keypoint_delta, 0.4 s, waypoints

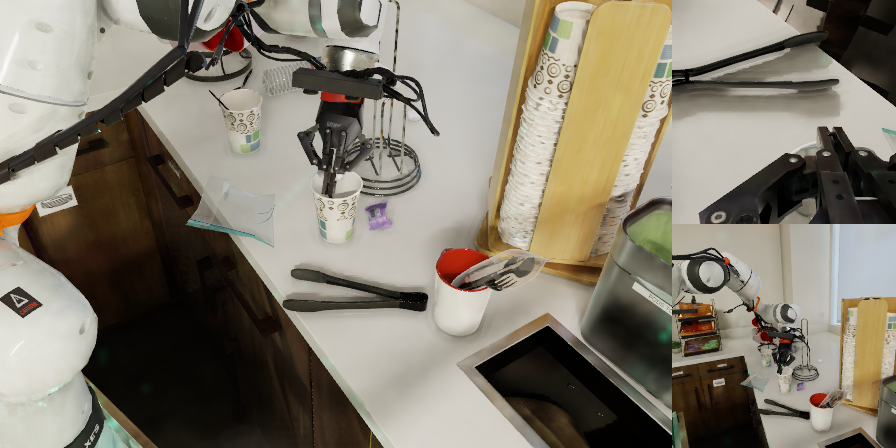R -13 636 813, -16 83 -53, -96 0 29, 7. Camera 768, 0 66 75, 100 0 0

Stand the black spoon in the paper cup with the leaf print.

R502502504493500502507500498
